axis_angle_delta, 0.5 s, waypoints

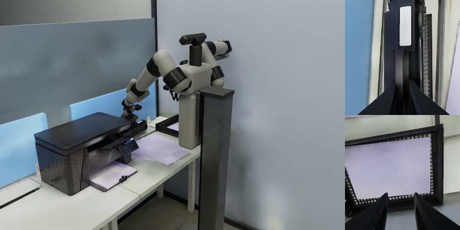R 420 -368 245, 2 9 -100, 98 -17 1, 32. L 599 -118 94, 23 -49 -84, -97 -7 -22, 16. Base. Camera -739 1184 836, 57 -75 -34, -79 -61 0

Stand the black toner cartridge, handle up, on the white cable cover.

right position: 0.0 0.0 0.0; rotation: 0.31 0.04 0.95 0.1; gripper: 3.2
left position: 0.4 0.2 -1.2; rotation: 0.32 -0.92 0.22 0.6; gripper: 0.0
base: 0.0 0.0 0.0
